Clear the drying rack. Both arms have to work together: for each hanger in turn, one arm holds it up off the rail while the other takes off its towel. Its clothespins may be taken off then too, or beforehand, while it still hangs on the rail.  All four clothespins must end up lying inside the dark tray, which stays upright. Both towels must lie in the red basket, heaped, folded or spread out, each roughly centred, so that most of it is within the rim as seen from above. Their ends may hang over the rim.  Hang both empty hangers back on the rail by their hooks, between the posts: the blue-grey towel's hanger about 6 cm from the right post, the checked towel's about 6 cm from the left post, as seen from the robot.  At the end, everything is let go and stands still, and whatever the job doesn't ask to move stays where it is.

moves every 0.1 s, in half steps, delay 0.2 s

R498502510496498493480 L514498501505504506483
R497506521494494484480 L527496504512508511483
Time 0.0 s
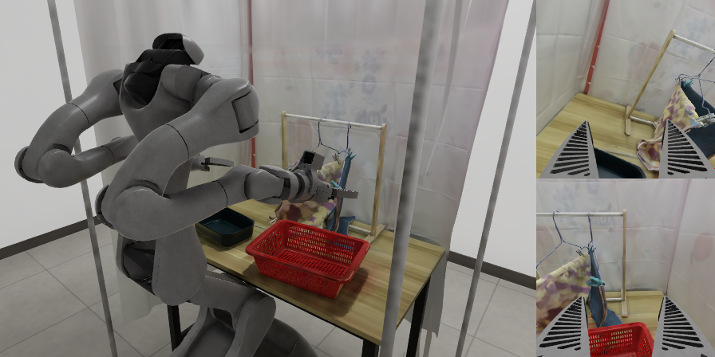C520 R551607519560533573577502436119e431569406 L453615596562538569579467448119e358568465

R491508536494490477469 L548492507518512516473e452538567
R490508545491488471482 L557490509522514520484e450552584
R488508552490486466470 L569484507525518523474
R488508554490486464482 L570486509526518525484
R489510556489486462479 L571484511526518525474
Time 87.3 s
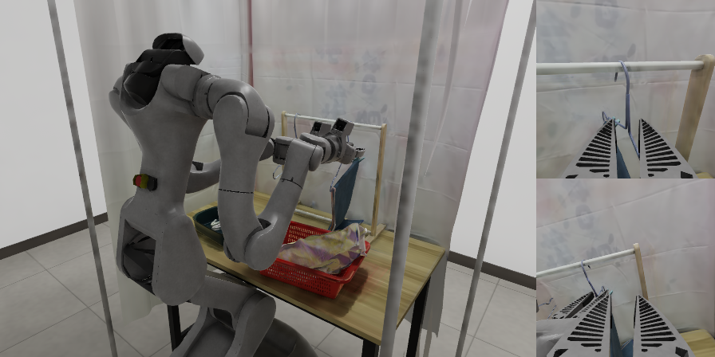C520 R575587564558520579575524438038e480611445 L577597598576516563564500423038e430601550

L500496500502500499480
L498496501500500500495
hold
hold
L500490500
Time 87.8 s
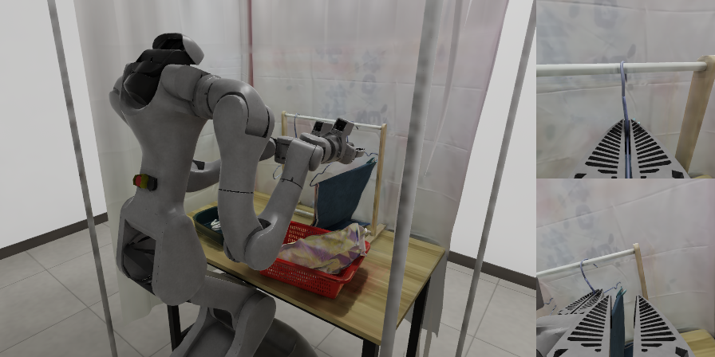C520 R575587564558520579575524438038e480611445 L578596599576516563564500423005e431600551

L499480498
L497464497
L496456495
L497456497
L497460497
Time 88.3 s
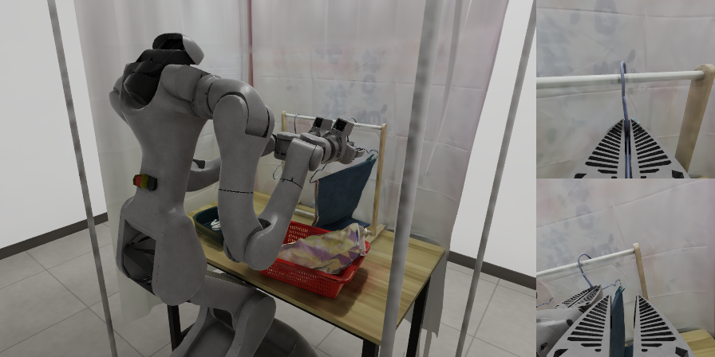C520 R575587564558520579575524438038e480611445 L578592598576516563564500423005e431600551

L496472498
L499480498
L498490501
L498494501
hold
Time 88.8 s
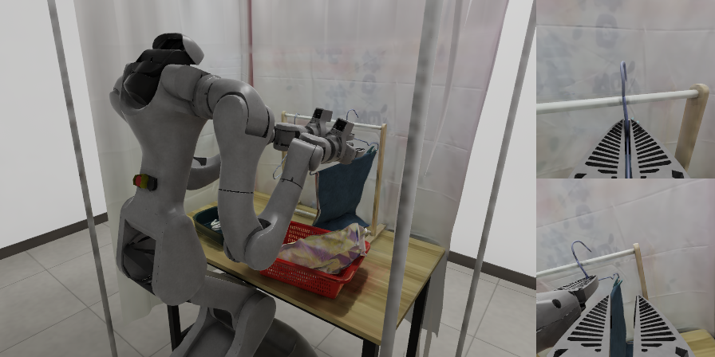C520 R575587564558520579575524438038e480611445 L577585597576516563564500423005e433599551

hold
hold
hold
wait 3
R506502516507502505500 L491500502496502495504
R510504531513504510500 L483500504492504491500
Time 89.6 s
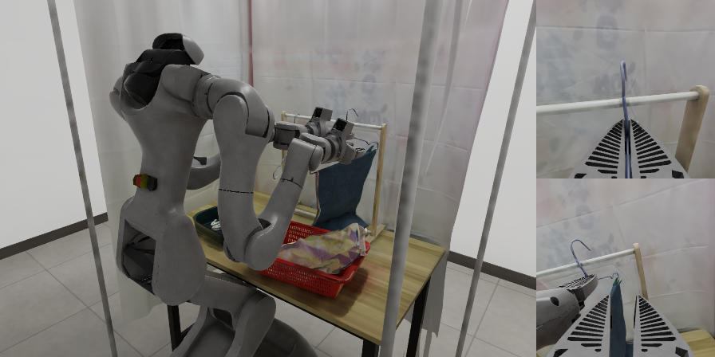C520 R575587564558520579575524438038e479611446 L577584598576516563564500423005e433599551

R512504552522504513500 L471502509487508485500
R520504561524506516500 L465502511486512480500
R522504570528508518500 L461502512486512480500
R524500572528508518500 L459504511485512482500
R517500554522504513500 L471502506488508486500
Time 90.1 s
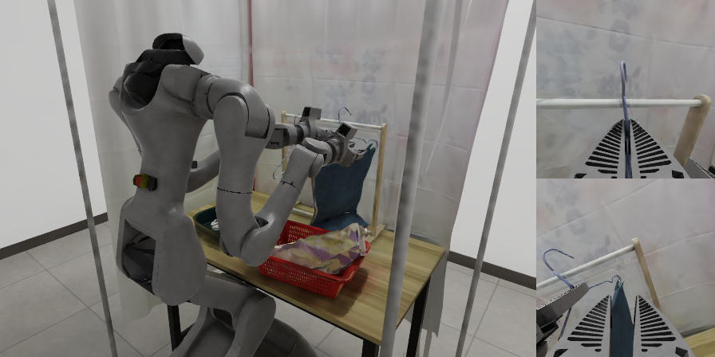C520 R579589574559515579569541440038e476611452 L571583600581512557558486420005e424603552

R517498551519502510500 L473504505490506488500
R515500555519502510500 L474502503488508486500
R514500554518502509500 L472502508490508488500
R509496539512502505500 L481502503494506492500
R507496533509502505500 L486500502494504492500
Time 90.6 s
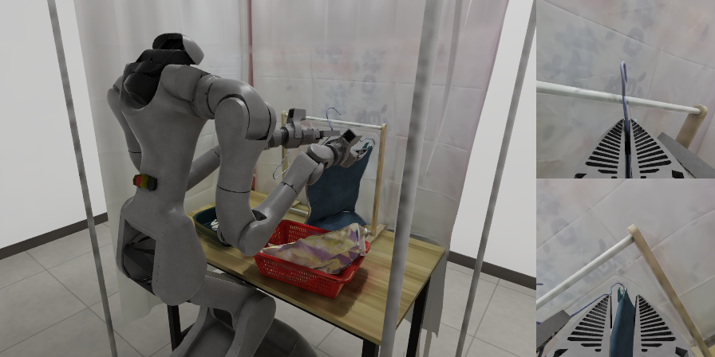C520 R584591587561508579561559447038e474609463 L564583602587508550549471418005e411606551

R504496530508500504500e518502509 L487498503495504491500
R503496529508500504500e523504502 L485500504496504493500
R507498520506502500500 L488500502495504494500
R504498517506500500500 L490498501496502495500
R501498517 L493498501496502495500
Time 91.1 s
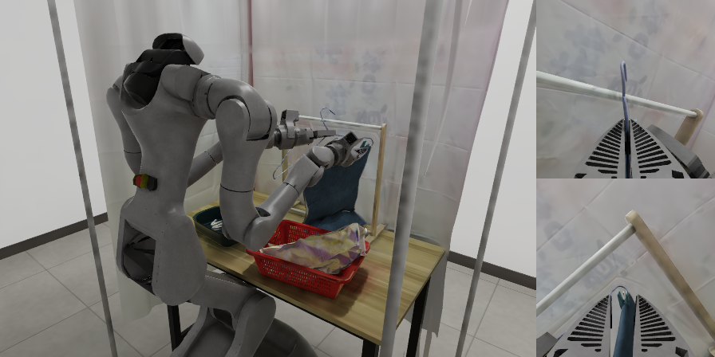C520 R586591594562505578557566451038e476609468 L561583603589505546544464418005e405607550

R500496513504500502500 L494498500
R499494508 L491498502498502494500
R497494505e514504491 L488498502496502493500
R497494505e518506487 L488500505495502494500
R498498504 L494502500
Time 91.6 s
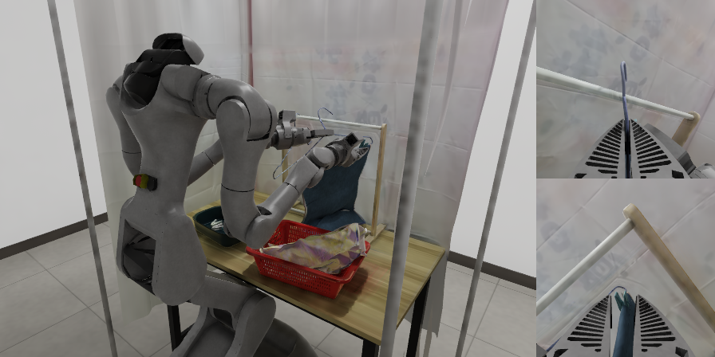C520 R587591596562504578556568452038e476609469 L559583604590503544541460418005e403607549

R498498504
R497498503
R497498503
hold
hold
